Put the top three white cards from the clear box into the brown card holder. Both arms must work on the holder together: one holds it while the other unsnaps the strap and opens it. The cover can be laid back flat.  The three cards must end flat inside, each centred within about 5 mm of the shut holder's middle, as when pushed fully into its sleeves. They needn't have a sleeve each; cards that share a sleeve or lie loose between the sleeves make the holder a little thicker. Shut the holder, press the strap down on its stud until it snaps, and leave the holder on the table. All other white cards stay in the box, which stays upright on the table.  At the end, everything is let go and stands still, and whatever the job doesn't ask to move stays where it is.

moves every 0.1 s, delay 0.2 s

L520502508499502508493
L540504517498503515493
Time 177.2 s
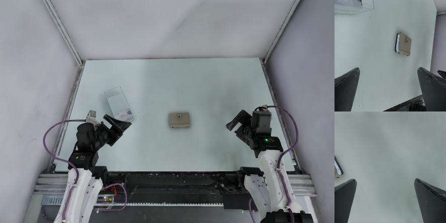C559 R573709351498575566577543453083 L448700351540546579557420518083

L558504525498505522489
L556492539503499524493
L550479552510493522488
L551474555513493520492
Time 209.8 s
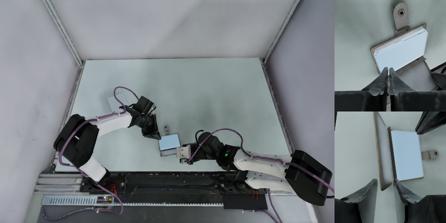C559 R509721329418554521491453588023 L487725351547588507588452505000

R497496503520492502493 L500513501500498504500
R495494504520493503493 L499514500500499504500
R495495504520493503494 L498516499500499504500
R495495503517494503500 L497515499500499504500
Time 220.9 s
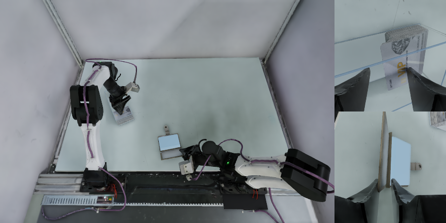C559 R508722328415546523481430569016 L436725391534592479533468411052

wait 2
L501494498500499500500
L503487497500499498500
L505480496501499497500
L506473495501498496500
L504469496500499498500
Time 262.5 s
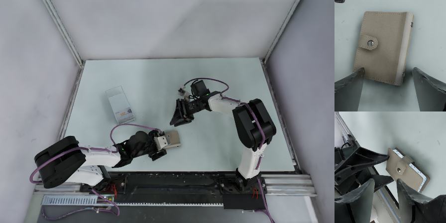C559 R501714363418556491554582519032 L491726341572554544537523410068

R502505498 L498504498
R502504498 L498503499
R502504498 L498503499
R501504498 L498503499
R501504498 L498504498
R501503499 L498504498
R500502500 L498504499
L498504498
L498503498
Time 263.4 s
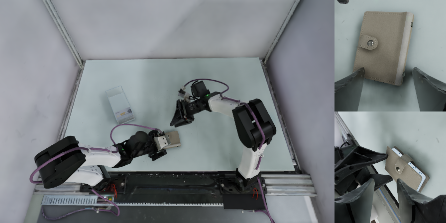C559 R501714362418556490554582518032 L491726341572554544537523410068

L502497501500500499500
L505493503502500497500
L504484502501500499500
L503476500500500500500
L500468499
L501460501
L495444503505501494500
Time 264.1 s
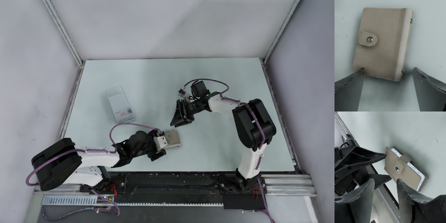C559 R501715362418556491554582518032 L486727338567562541537520409068

L490431503508501490500
L500431508510502486500
L516436512512504484500
L527447515513506485500
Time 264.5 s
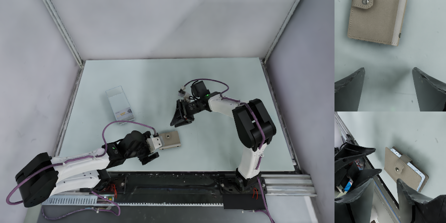C559 R501715362418556491554582518032 L476723335561568540540518410068

L531451517513506485500
L536444522516506481500
L539441524517505479500
L538441524518505479500
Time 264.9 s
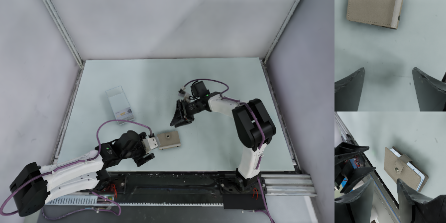C559 R501715362418557490554582518032 L473725332558573536538515409068

L533449522516503481500
L526459519514502484500
L520470516510500487500
L516478512508500490500
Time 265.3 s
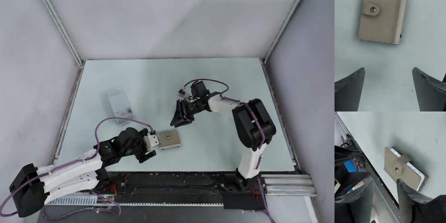C559 R501715362418557490554582518032 L479715336566564540536519409068

L513482510506499492500
L511485509505499493500
L508489507504499495500
L505493505503499496500
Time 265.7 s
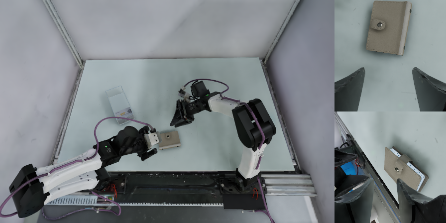C559 R501715362418557490554582518032 L481712337569559542537521409068

L502498502
hold
L499503499
L498505499
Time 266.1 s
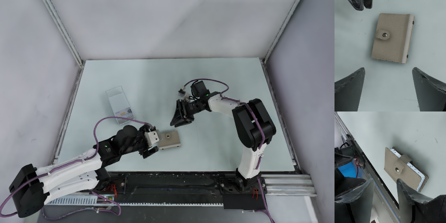C559 R501715362418556490554582518032 L483709339572554544538523410068

L497505499
L497505499
L497505499
L497505499
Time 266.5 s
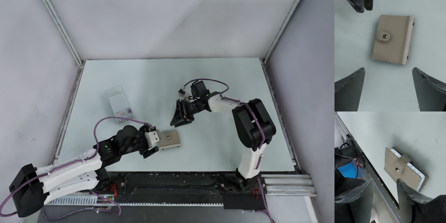C559 R501715362418556490554582518032 L483709339572554544538523410068

L498505498
L498505498
L498505498
L498505498
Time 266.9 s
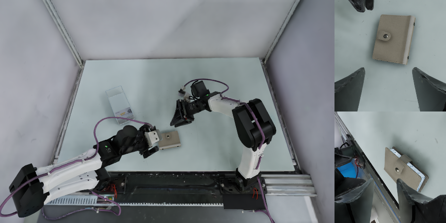C559 R501715362418556490554582518032 L483709339572554545539523411068

L498504498
L499502499
hold
hold
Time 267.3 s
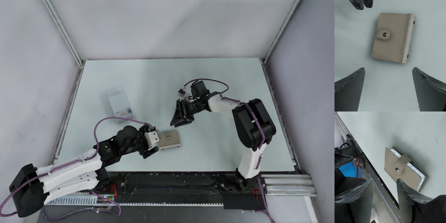C559 R501715362418556490554582518032 L483710339571554544538523411068

hold
hold
hold
hold
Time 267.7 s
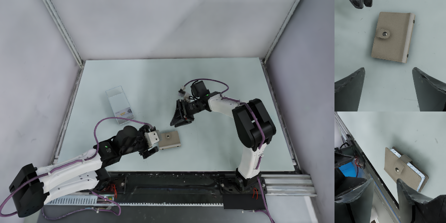C559 R501715362418556490554582518032 L483710339571555544538522410068

done
